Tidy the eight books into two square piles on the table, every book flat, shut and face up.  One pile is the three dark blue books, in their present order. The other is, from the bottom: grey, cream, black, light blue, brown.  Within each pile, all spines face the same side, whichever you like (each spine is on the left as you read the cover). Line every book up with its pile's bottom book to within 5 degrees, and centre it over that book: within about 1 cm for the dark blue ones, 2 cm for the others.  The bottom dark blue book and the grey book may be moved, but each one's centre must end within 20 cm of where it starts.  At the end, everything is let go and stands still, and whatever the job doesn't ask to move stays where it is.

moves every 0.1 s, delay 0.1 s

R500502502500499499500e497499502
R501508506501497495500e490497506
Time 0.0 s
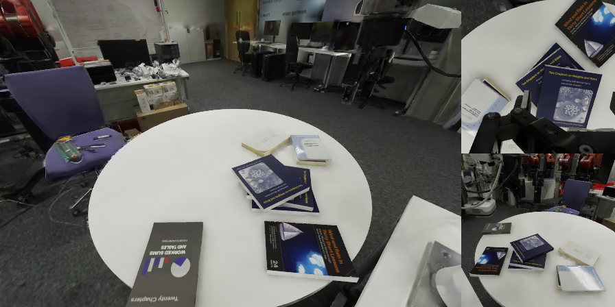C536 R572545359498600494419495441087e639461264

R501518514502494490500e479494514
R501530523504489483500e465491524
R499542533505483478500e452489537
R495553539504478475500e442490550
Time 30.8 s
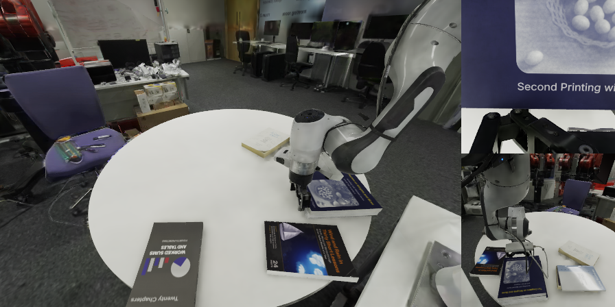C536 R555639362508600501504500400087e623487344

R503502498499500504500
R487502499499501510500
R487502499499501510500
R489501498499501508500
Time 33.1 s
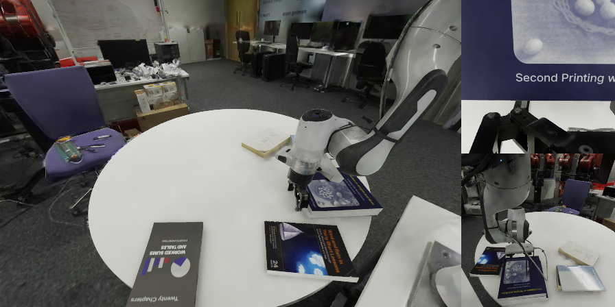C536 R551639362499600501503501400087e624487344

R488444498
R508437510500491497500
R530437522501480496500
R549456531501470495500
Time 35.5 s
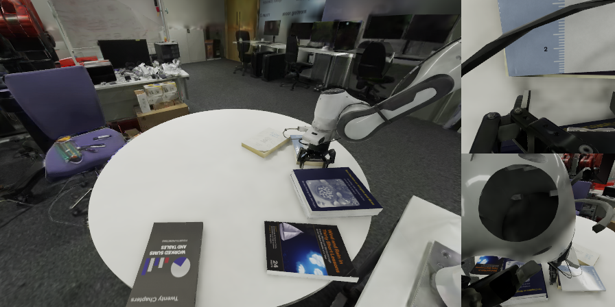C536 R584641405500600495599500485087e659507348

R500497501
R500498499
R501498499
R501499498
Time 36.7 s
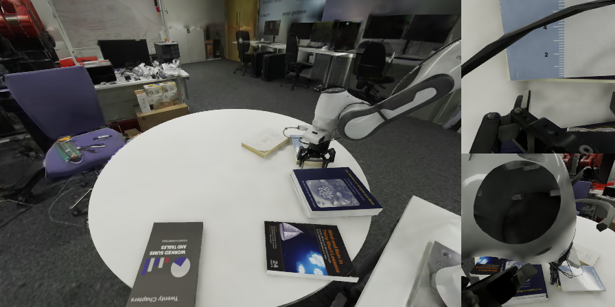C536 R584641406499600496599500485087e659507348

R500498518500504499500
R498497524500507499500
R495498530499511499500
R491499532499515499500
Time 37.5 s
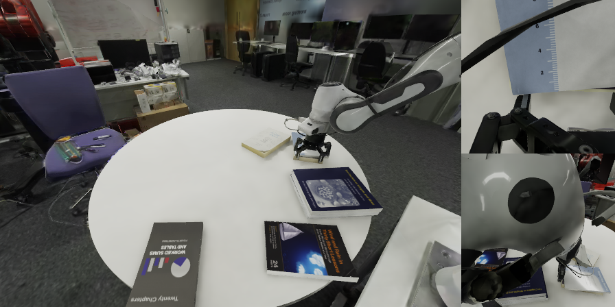C536 R583638418497600499595502468087e656508350

R504508562499531498500
R500500500500500500500
R500500500500500500500
R499502494
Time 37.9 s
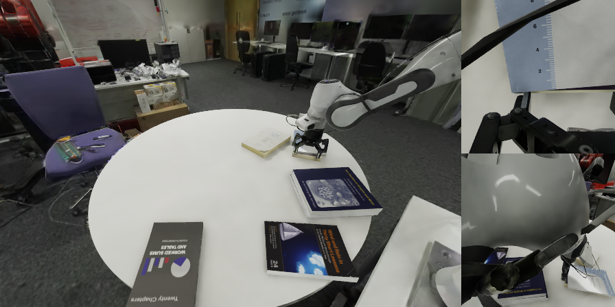C536 R583637423497600499592503461087e655510351

R500501497
R501501498
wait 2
R497508492499498498500
R492515485498497497500
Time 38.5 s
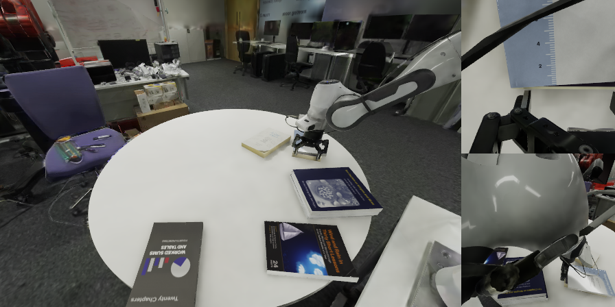C536 R582637422497600499593503463087e655510351

R493514487498497497500
R494512492498499497500
R497508498
R499507500
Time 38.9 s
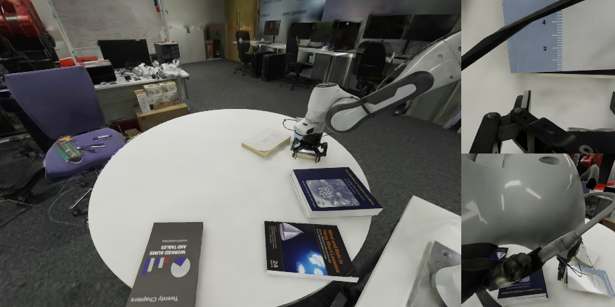C536 R580639418498600497594501466087e654510351

R501506501
R501506501
R500506501
R499504502
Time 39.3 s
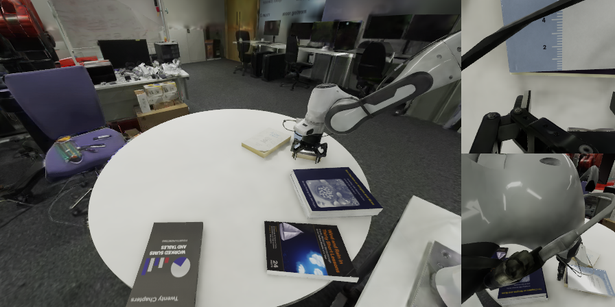C536 R581640418498600497594501466087e653510352

R499503502
R499502502
R500501502
hold
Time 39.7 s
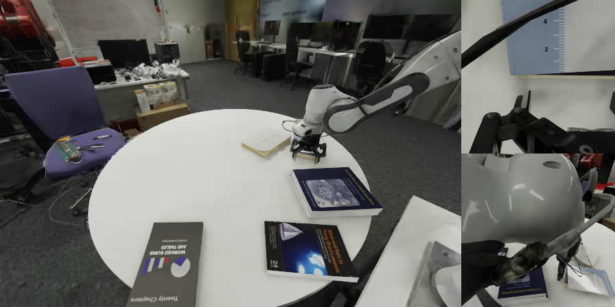C536 R580641418500600497594499465087e652510352

hold
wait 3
R501499504
R503499510500499501500
R503498516500502502500
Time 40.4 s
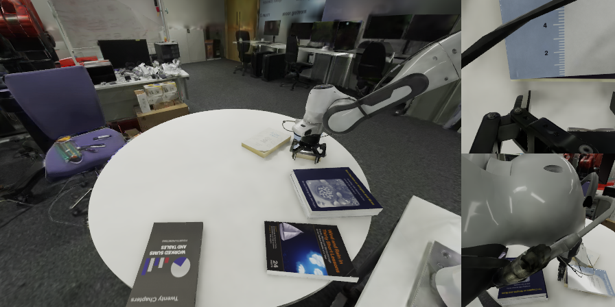C536 R581641419500600497593499464087e652511353

R502497521500504502500
R500497524500508502500
R498497527500511501500
R498496534500516501500
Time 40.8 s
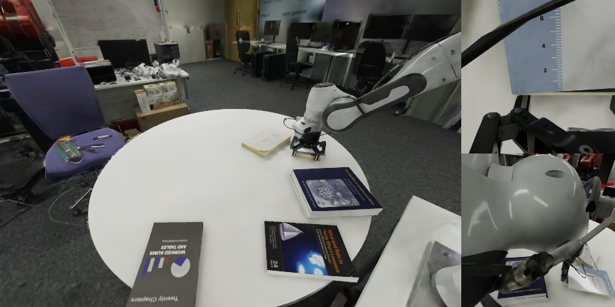C536 R582640423499600498592500461087e652513353

R500496541500520501500
R503497544500522500500
R506497545500523500500
R509498545500523500500
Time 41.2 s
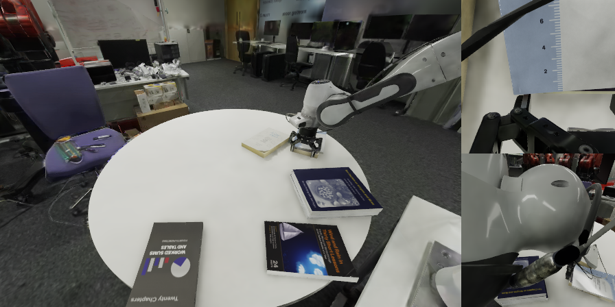C536 R581640433499600499584501446087e649516355

R511498544500523500500
R514499544500523499500
R517500544500523499500
R520500543500523499500
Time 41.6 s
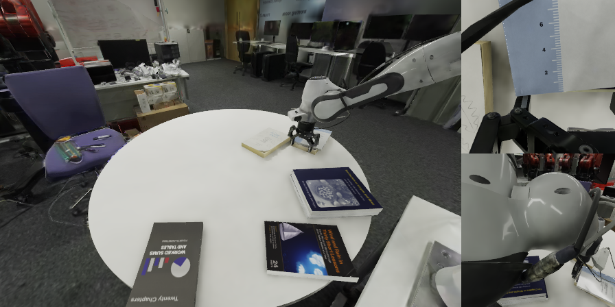C536 R582639443499600500571501429087e646520358

R522501542499523500500
R523502538499521500500
R523503534499519500500
R520504526499515500500
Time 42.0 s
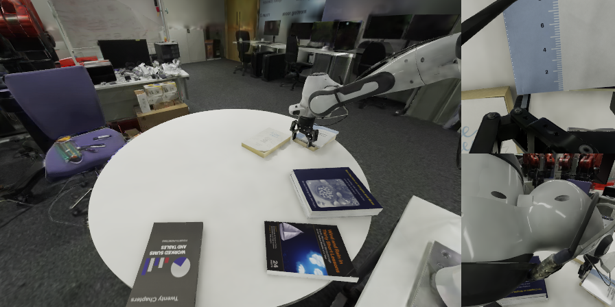C536 R585638452499600500557501418087e642523359

R500500500500500500500
R500500500500500500500
R498500496
R499498499
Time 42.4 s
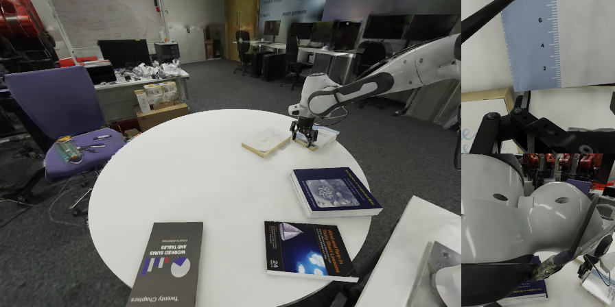C536 R585638452499600500556500417087e642524360

R499498499
R503498502
R506498506
R509497509500502500500
R511497512
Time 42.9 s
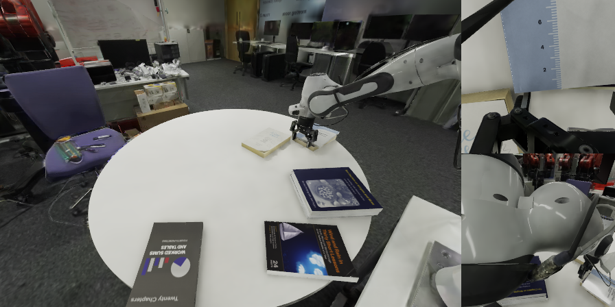C536 R586638453499600500555500417087e642524360

R512498514500504500500
R515498516500506500500
R517498518500507500500
R519498519500508500500
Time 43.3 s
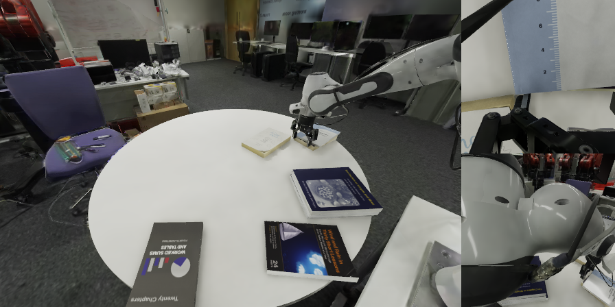C536 R587637455499600500553501415087e642525360

R520499520500508500500
R521500520500508500500
R516501516499506500500
R510501510499504500500
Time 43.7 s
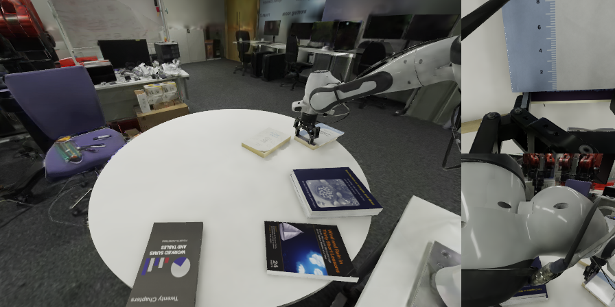C536 R591637459500600501547501412087e642526360

R506501506
R505501505
R504501504
R504501504
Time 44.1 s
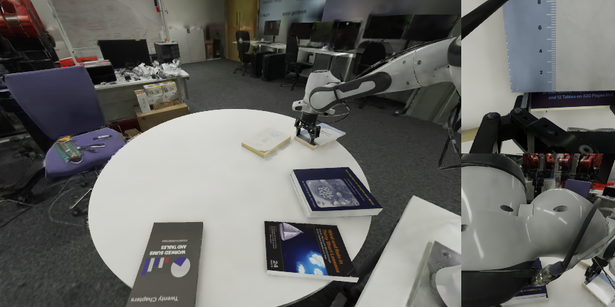C536 R592637460500600500546500411087e641527360

R504501504
R503501503
R503501502
R502501501
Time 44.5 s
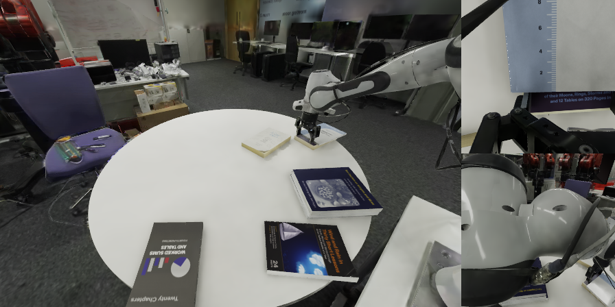C536 R592637461500600500544500410087e641527361

hold
hold
hold
R499490498
R496480497
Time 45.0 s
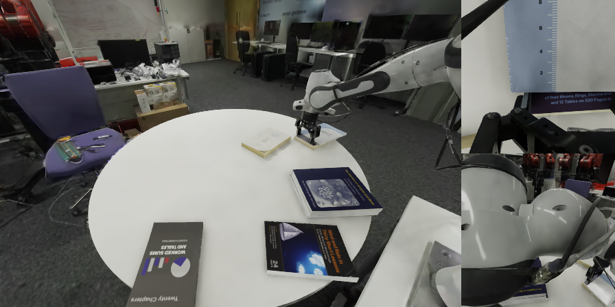C536 R593637461500600500544500410087e640527361

R482465498499506503500
R467451499498512505500
R442451501497523509500
R423459502495531511500
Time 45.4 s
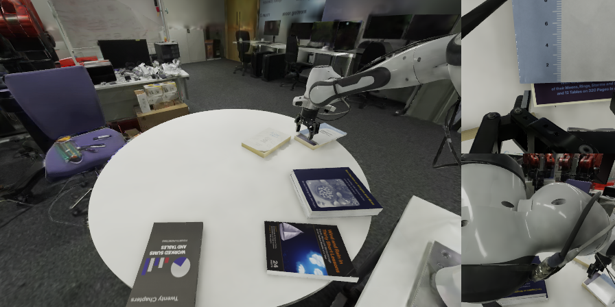C536 R589631463496600500539502408087e639526361

R411473502495536513500
R406484503496538515500
R406491506497539517500
R406496510499540518500
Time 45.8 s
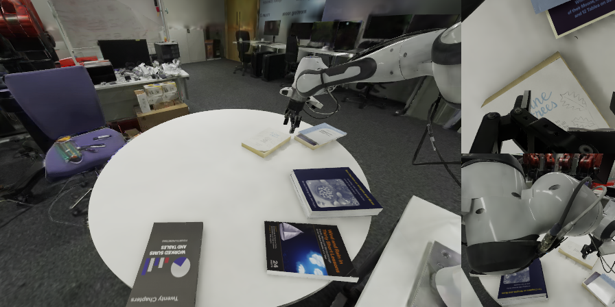C536 R566623465485599501506502400087e630526362

R408498512501540519500
R408499512503541519500
R410501512504540518500
R412504512505539517500
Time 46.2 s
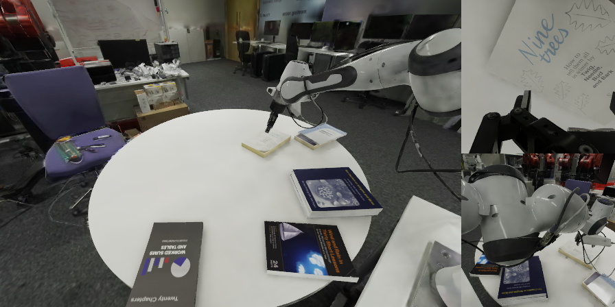C536 R540623468470595512467502406087e619532362

R415506512506538515500
R417508513508538514500
R445517510506527510500
R471526506504516506500
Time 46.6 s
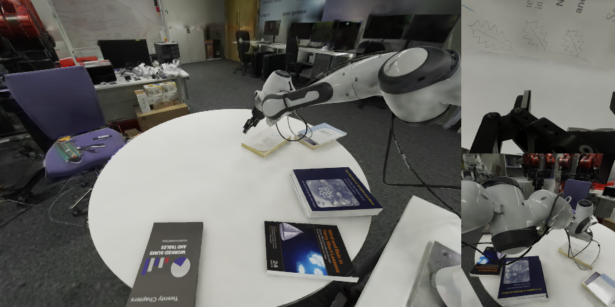C536 R515626471465589530436501423087e605539361

R496534506502509504500
R510537507502506503500
R509527506502505503500
R502514502501503503500
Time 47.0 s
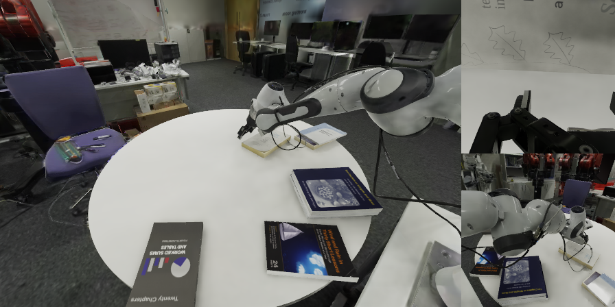C536 R512635472466588534430501429087e599546359

R496503500501502503500
R494497499
R493496498
R492497497
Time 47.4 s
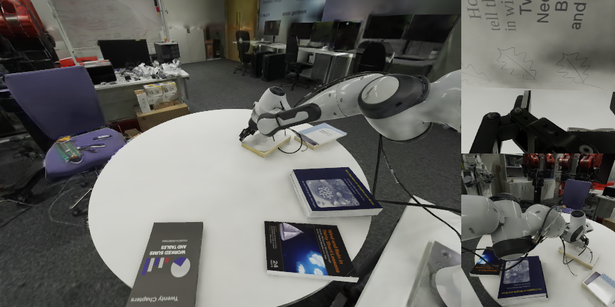C536 R515639473466587536429501430087e599550359

R493498496
R494499496
R497501496
R499501497
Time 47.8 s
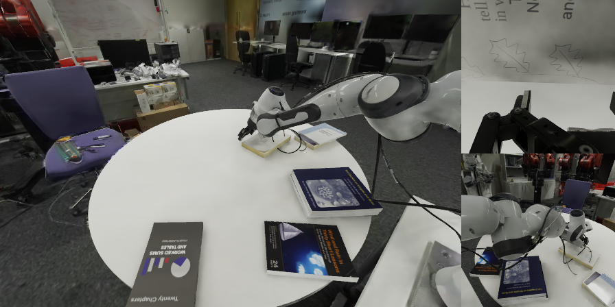C536 R513638473465586537428501430087e599550359

R501501498
R502500499
R502500499
hold
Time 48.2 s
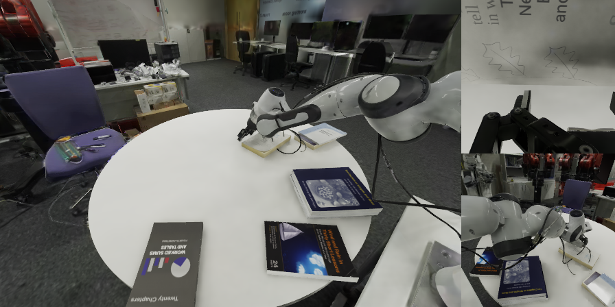C536 R512638473465586536428500431087e599550359

hold
hold
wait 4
R504498496
R508498492
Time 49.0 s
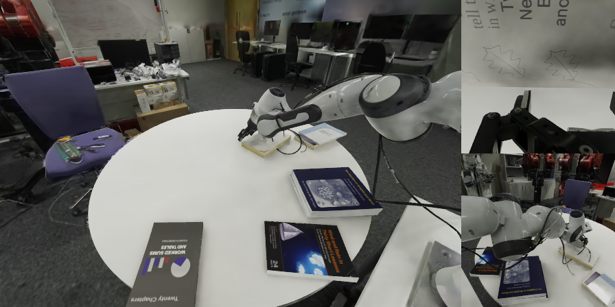C536 R513639472464586536428499431087e600550359

R511499487500498499500
R514500482499495498500
R516500478499490498500
R515499475499487498500
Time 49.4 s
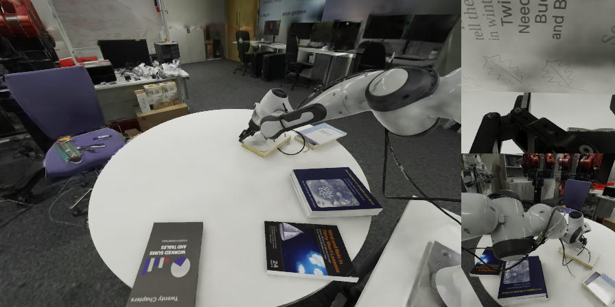C536 R514638470463586536429499429087e603547360

R515498472500483499500
R514498470500480499500
R514498470500480499500
R515498472500480499500
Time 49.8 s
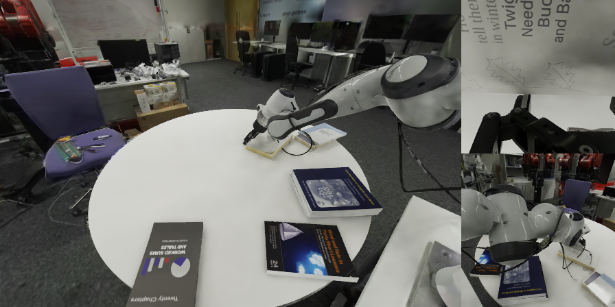C536 R517639464459586530439499421087e612542362

R514499474500482499500
R514499477500483499500
R514500479500484498500
R515500480500484498500
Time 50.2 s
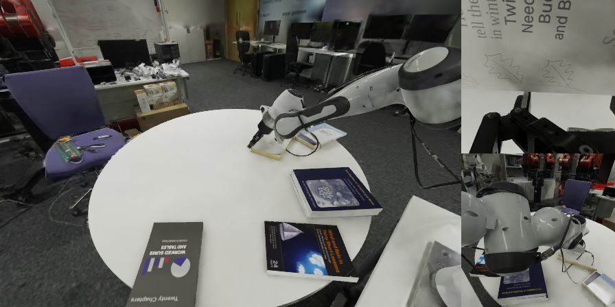C536 R521638456453585523455499410087e622539363

R512500485499488497500
R509501491499492497500
R506501495499496497500
R504502497499497497500
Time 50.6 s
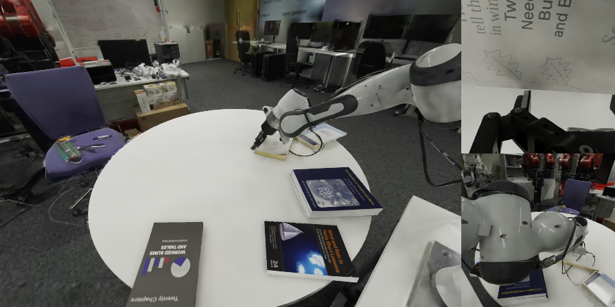C536 R523638452451585518464500407087e627538363

R504502499499498497500
R505501500499498497500
R504501501
R503500502
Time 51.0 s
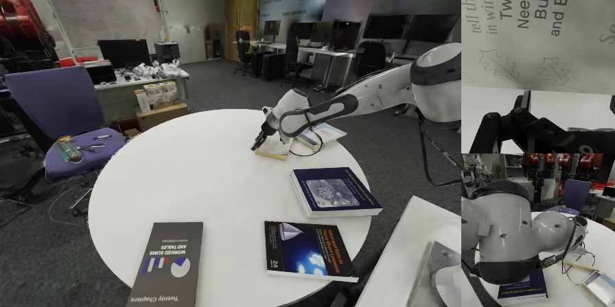C536 R524638451452586517466500406087e627538363

R502500502
R501501502
R500501502
R499501502
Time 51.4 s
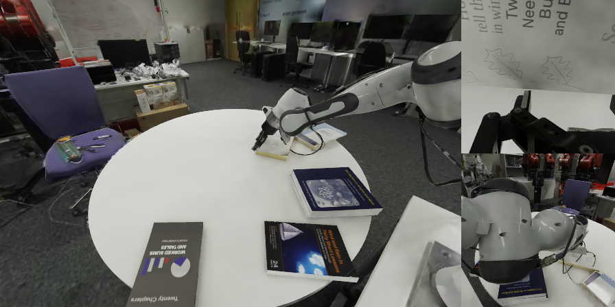C536 R525638451453587516467500406087e627537363

R499501502
R498501501
R498501501
R498501500
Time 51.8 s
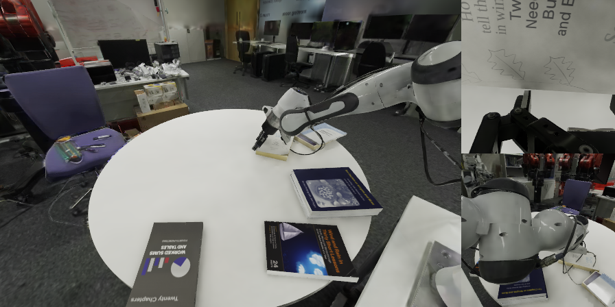C536 R525638452453587516467500406087e627537363

R498501500
R498501500
R489496503
R481491507
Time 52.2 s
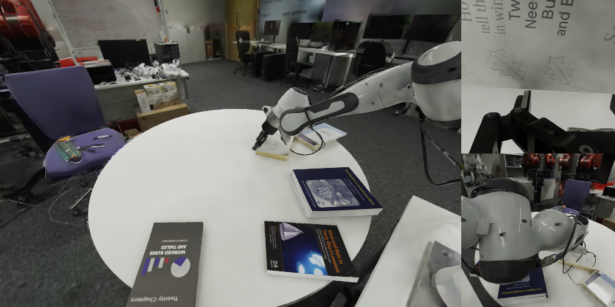C536 R525638452453587516466499406087e627537363

R487470510500504500500
R496452512500508501500
R518454519500520500500
R537462525500530499500
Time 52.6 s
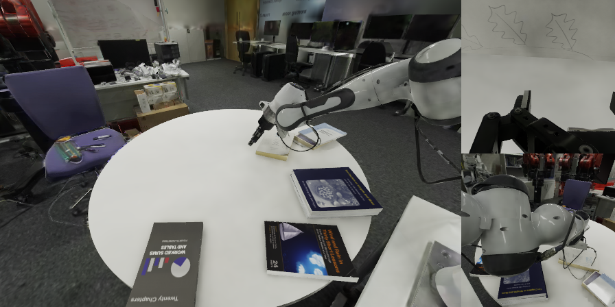C536 R520632454452586518465500406087e624536363

R549476526500537499500
R554486527501540499500
R553491526501541499500
R551492526502541499500
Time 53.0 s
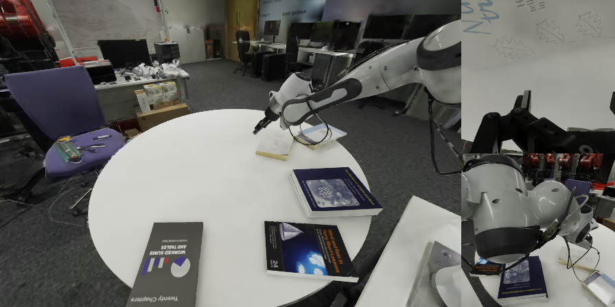C536 R532623466461586533433498426087e623525362

R548492526502540499500
R548492526503540499500
R548493528503541500500
R547494530503541500500
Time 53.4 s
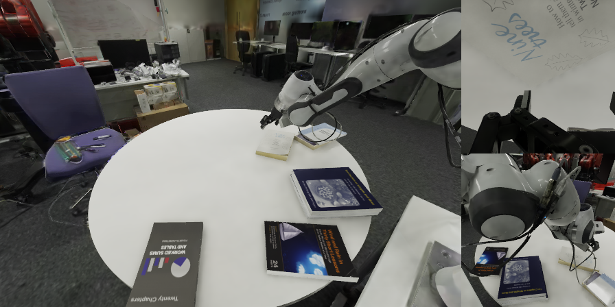C536 R545622473476587544411499454087e618519360

R547499531503541500500
R548503531502541499500
R549509531502541499500
R547513532502542499500
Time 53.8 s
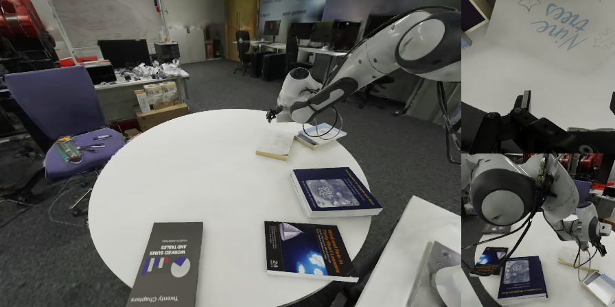C536 R561620484499586551400500499087e611518359

R536529526502536500500
R525545521502530500500
R511558511502519500500
R501564505502511500500
